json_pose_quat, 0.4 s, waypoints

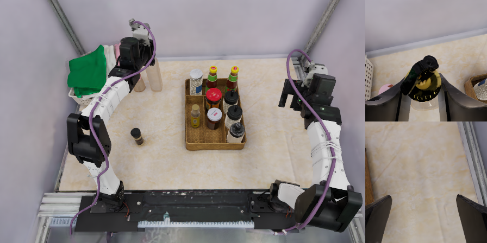R 328 -378 227, 79 -17 -59, -20 -98 0, 87. L 547 179 272, 94 -21 -27, -22 -97 -1, 33. Camera -175 13 952, 50 4 -87, 1 -100 -4
{"right": {"position": [0.328, -0.378, 0.227], "rotation": [0.048, 0.887, -0.091, 0.450], "gripper": 0.087}, "left": {"position": [0.547, 0.179, 0.272], "rotation": [0.065, 0.790, -0.092, 0.602], "gripper": 0.033}}

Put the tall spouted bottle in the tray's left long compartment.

{"right": {"position": [0.328, -0.378, 0.226], "gripper": 0.088}, "left": {"position": [0.542, 0.174, 0.298], "rotation": [0.070, 0.786, -0.095, 0.607], "gripper": 0.000}}
